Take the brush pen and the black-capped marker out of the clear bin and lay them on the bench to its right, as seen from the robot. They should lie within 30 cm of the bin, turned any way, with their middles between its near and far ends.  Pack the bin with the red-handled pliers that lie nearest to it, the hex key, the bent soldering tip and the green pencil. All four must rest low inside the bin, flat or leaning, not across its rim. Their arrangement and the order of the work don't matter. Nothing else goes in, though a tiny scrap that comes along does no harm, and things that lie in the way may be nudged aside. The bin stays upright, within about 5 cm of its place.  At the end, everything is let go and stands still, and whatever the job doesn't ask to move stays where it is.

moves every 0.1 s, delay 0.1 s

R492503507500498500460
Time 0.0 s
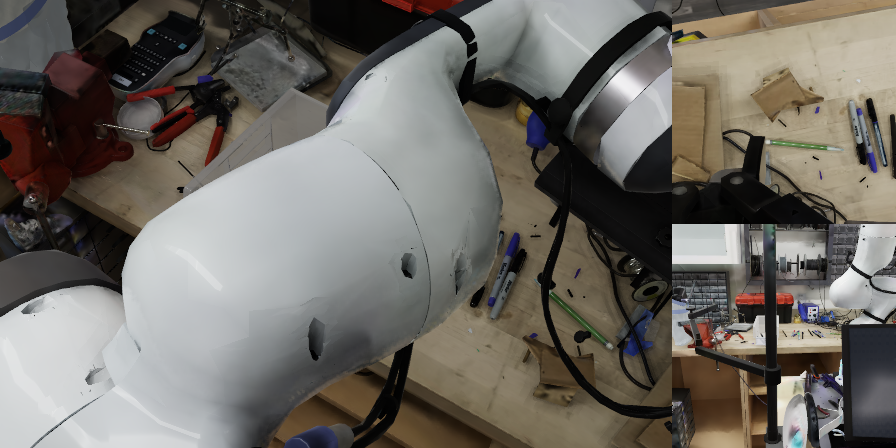C551 R560665378491599510426487566088e473593296

R483506514500496499460
R466512530499491499460
R452518543499488498460
R441522554499485497460
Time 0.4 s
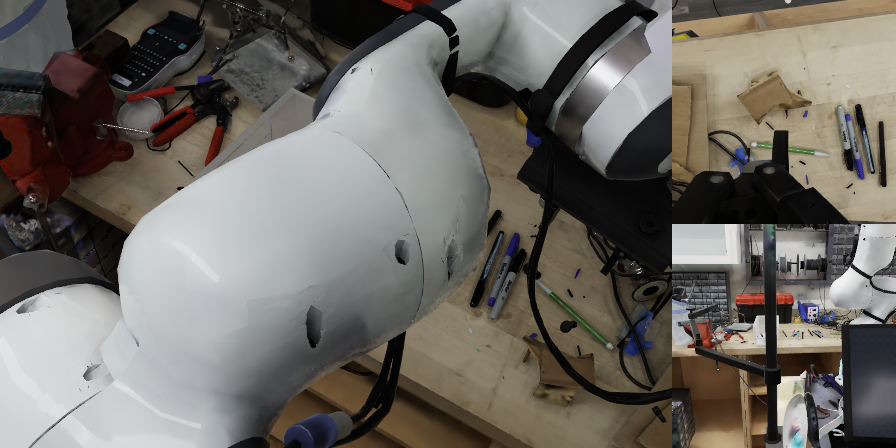C551 R555667383491599508422488562062e472592297

R436525559499484497460
R435526560499484497460
R436526560499484497462
R438526560499484497472
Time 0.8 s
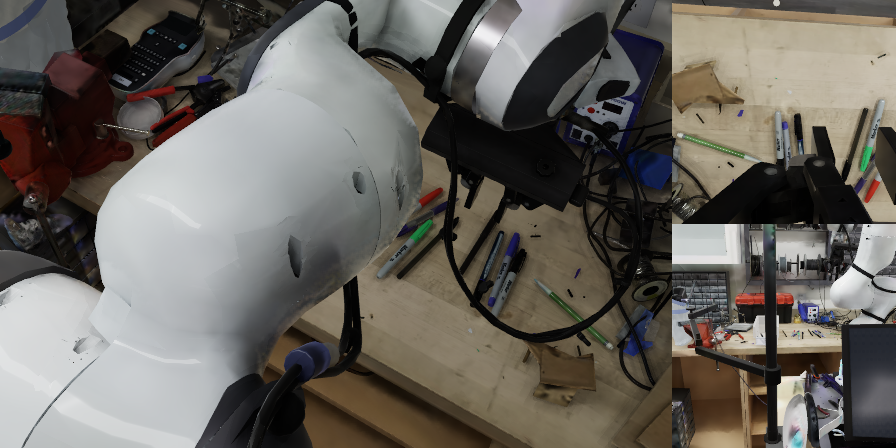C551 R535673401492600504412492546024e472592300

R438526561499484497481
R439526562499484498490
R440524563499484498500
R441523565499484498500
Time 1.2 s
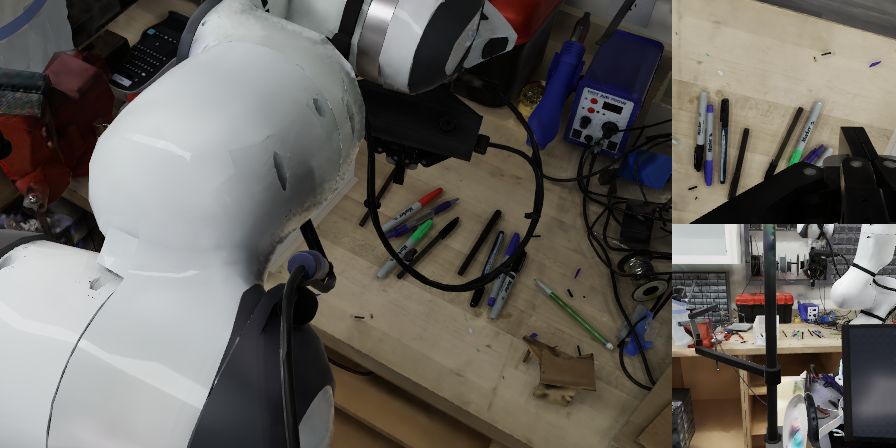C551 R514681418495600501404495528000e473593308

R442523567499484497500
R443523568498483496500
R443523569498483496500
R445523568498484496500
